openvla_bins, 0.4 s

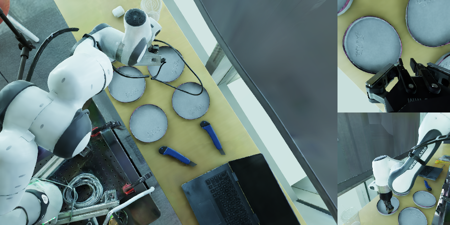R -106 -253 1171, 0 15 99, -100 3 0, 27. Camera 1185, 0 -14 -99

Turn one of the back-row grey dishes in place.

135 132 129 128 131 145 77
